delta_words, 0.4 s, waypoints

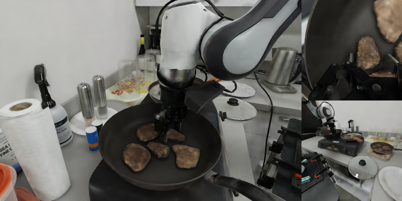R 62 334 406, 0 100 0, -67 0 -74, 64. Camera 481, 0 48 88, 100 -1 0

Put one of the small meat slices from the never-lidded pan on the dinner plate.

R right 3 up 2 tipaway 0 close 53
